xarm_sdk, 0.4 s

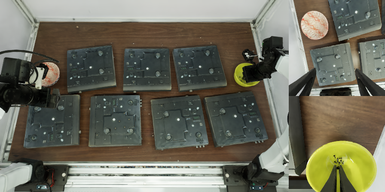R 409 -448 38, 20 3 -98, 18 -98 1, 4. L 265 362 163, 32 -4 -95, -13 -99 0, 87. Camera -1 6 861, 36 0 -93, 0 -100 0
right.set_servo_cartesian([408.8, -447.5, 38.2, 179.4, -11.5, 10.7])
right.set_gripper_position(41)
left.set_servo_cartesian([265.4, 361.9, 162.6, 180.0, -19.0, -7.7])
left.set_gripper_position(842)

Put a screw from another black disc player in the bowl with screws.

right.set_servo_cartesian([415.3, -446.9, 41.2, 180.1, -14.1, 9.3])
right.set_gripper_position(0)
left.set_servo_cartesian([265.4, 361.9, 162.8, 180.1, -18.9, -7.6])
left.set_gripper_position(850)
